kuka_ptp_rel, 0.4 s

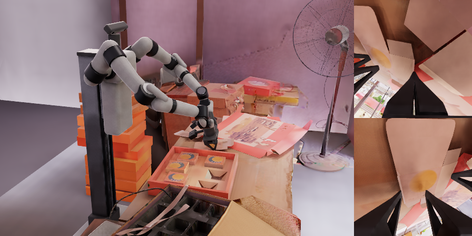R joints -49 9 -64 -61 -75 -41 -26, 485 74 30, 16 41 -90, -17 91 38, 47. L joints -34 58 -55 -99 -69 -25 -27, 457 186 25, 38 -28 -88, -19 91 -37, 0. Camera 906 -1661 824, -32 88 -34, 94 34 0

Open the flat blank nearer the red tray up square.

R: PTP_REL {A1 -1.52, A2 0.76, A3 -0.42, A4 -2.79, A5 3.54, A6 0.36, A7 -2.91}
R: GRIP(47.3)
L: PTP_REL {A1 0.04, A2 0.06, A3 0.00, A4 0.12, A5 -0.08, A6 -0.04, A7 0.20}
